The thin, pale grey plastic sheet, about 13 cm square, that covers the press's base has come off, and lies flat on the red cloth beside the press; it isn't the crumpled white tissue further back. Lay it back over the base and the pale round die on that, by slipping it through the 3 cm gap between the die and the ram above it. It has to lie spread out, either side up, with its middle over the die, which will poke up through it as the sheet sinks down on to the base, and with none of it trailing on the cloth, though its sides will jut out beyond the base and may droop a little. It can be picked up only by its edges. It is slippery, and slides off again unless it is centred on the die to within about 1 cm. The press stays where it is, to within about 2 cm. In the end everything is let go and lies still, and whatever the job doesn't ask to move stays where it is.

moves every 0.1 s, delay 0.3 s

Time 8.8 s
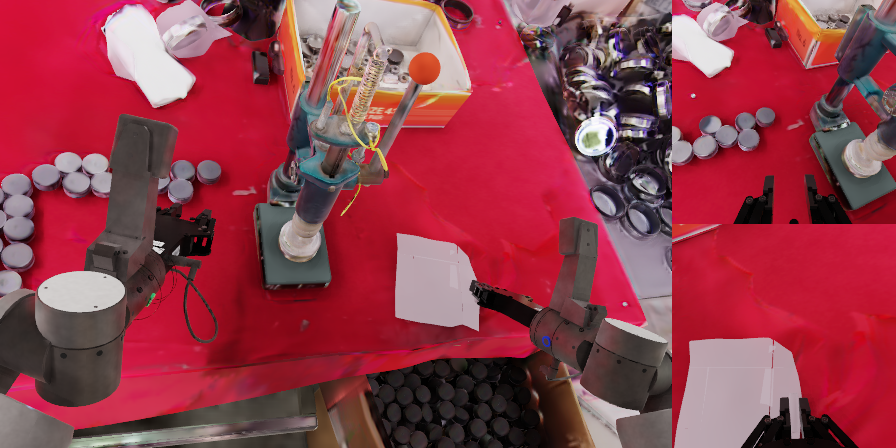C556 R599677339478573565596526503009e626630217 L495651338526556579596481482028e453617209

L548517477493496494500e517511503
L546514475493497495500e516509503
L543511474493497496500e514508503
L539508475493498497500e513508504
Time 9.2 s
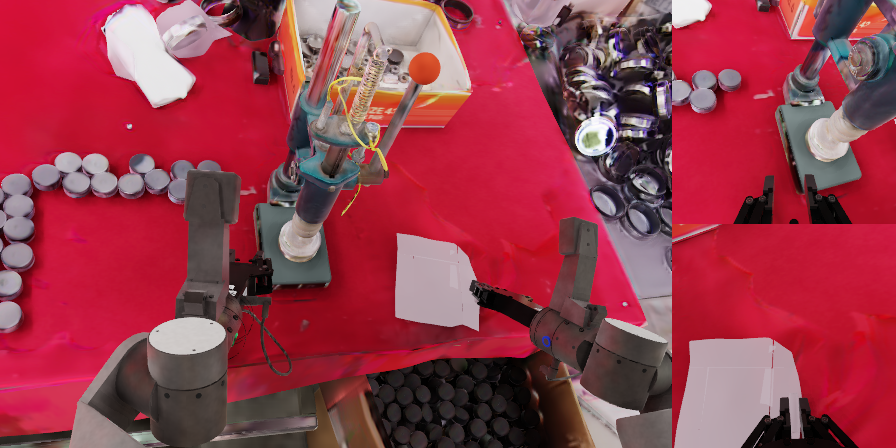C556 R599677339478573565596526503009e626630217 L513660330522562575596473494028e460622210

L535506476494499497500e512507503
L529503479495499498500e510505503
L524503482495500498500e509505503
L519500488497500499500e507504502
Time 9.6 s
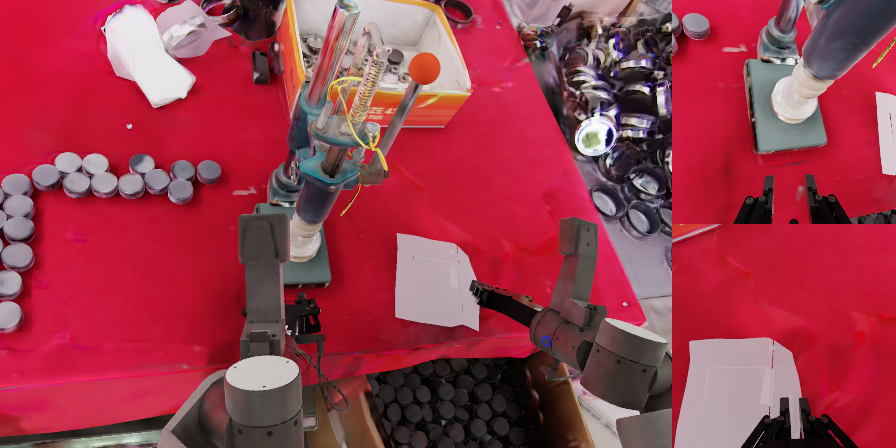C556 R599677339478573565596526503009e626630217 L527665320521569570595469502028e465625211

L511499493e504502501
L507498497e502501501
L503498500
L503499500
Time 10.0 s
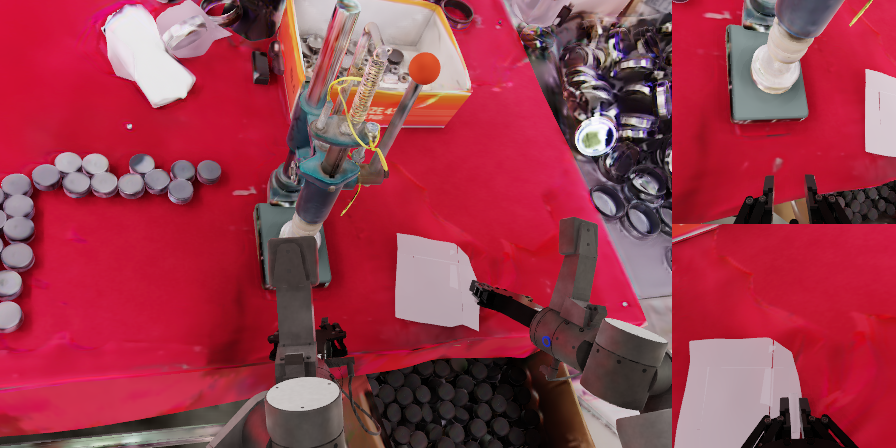C556 R599677339478573565596526503009e626630217 L534667313520573566595468505028e468626211

L503499500
L502499500
hold
hold
R486500494500499502492
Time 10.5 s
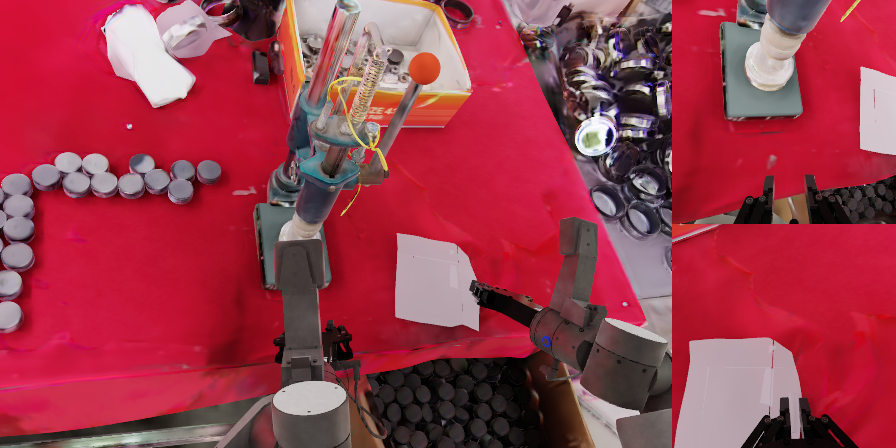C556 R599677339478573565596526503009e626630217 L535667313521572566595468505028e468627211

R473499489499499505492
R467499487499498506492
R478499492500499503492
R483500493500499502492
R483499493500499503492
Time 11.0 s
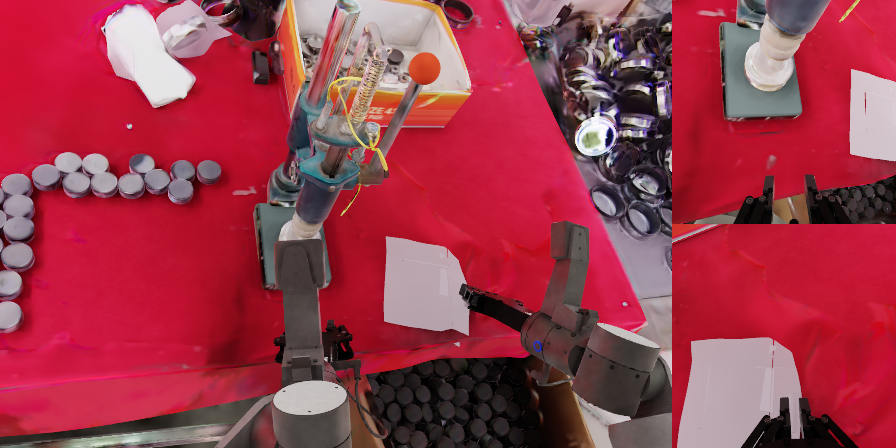C556 R593677336475573564595530503009e624630215 L535666313521572566595468505028e468627212

R484499494500499503492
R486499495
R488499496500500502492
R490499497e504499499
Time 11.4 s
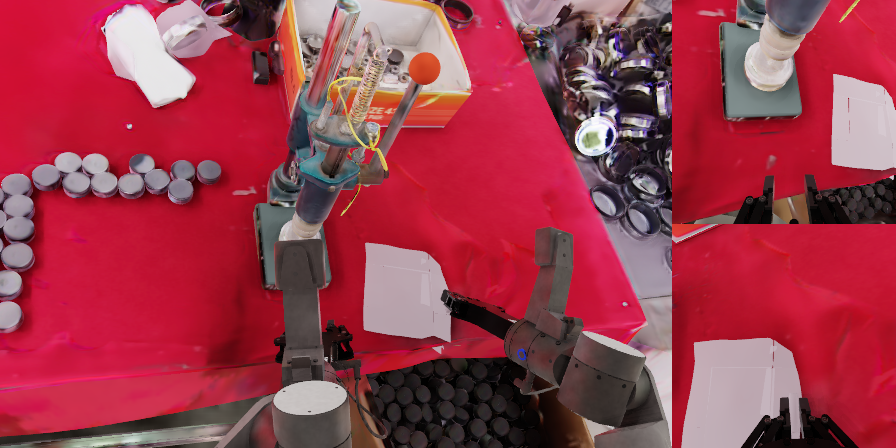C556 R586677333471572563594533505009e621631213 L535666313521572566595468505028e468627212

R492499497500500502492e506499500
R494499498
R493499498
R493499498500499501492
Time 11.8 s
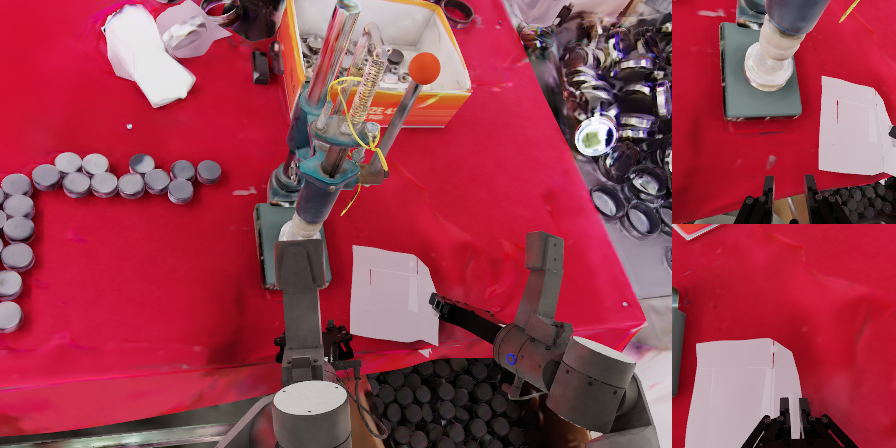C556 R581677332469571563593536504009e620632212 L535666313521572566595468505028e468627212

R495499499
R498499500
hold
hold
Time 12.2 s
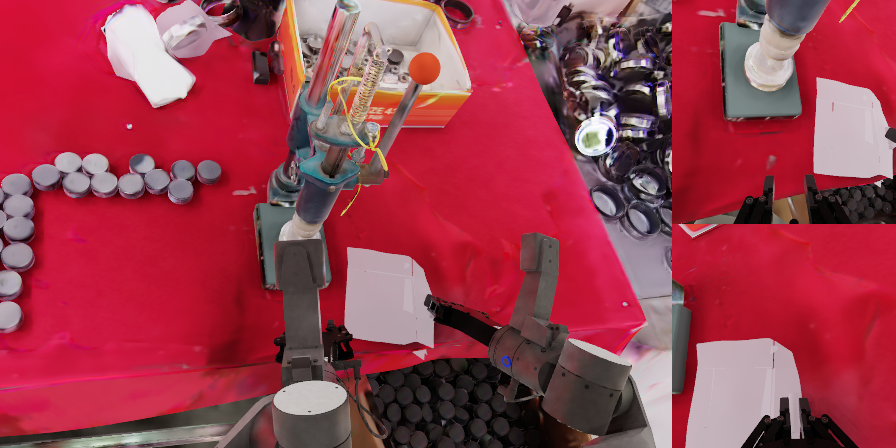C556 R580677331469571563593537505009e620632212 L535666313521572566595468505028e468627212

L504503505500501499500e503502505
L514509518499503499500e511508518
L525515532499504500500e521513533
L533513542500505500500e527513543
L533510540500505500500e526510542
L523505529501503500500e518505530
